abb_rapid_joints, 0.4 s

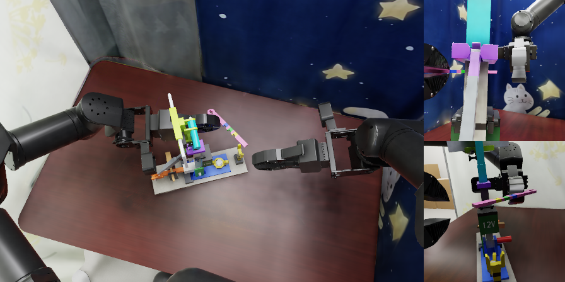R joints -127 -19 160 -84 -153 48 64, 409 -33 202, -25 91 -32, 5 -32 -95, 22. L joints -93 59 -118 -89 -23 -35 37, 485 96 194, 32 -95 1, -1 -2 -100, 5. Camera 148 14 969, 35 9 -93, 26 -97 0
T_ROB_R: MoveAbsJ [-126.8,-19.2,160.1,-84.2,-153.2,48.0,64.1], vmax, fine, tool0;
T_ROB_R: g_MoveTo 22.0;
T_ROB_L: MoveAbsJ [-93.4,59.0,-118.5,-89.2,-22.8,-34.7,37.2], vmax, fine, tool0;
T_ROB_L: g_MoveTo 4.8;

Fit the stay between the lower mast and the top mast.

T_ROB_R: MoveAbsJ [-108.3,-19.3,152.0,-63.3,-148.2,50.2,82.1], vmax, fine, tool0;
T_ROB_R: g_MoveTo 21.9;
T_ROB_L: g_MoveTo 0.0;
